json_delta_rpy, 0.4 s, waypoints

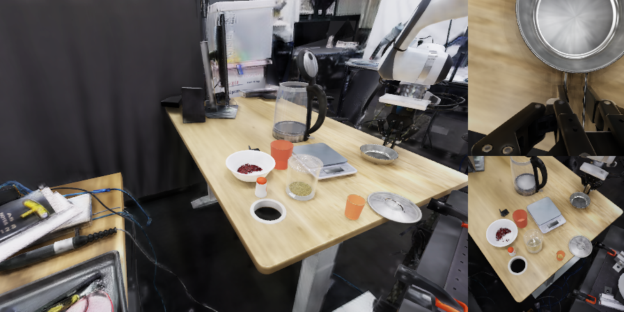R 397 -420 24, 1 26 -97, 100 -5 0, 24. Camera 204 528 418, 66 -58 -49, -67 -75 -2

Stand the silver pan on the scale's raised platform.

{"arm": {"position": {"x": 10.4, "y": 10.0, "z": 28.8}, "rotation": {"roll": 0.3, "pitch": 0.1, "yaw": -0.4}, "grip": 0.00}}
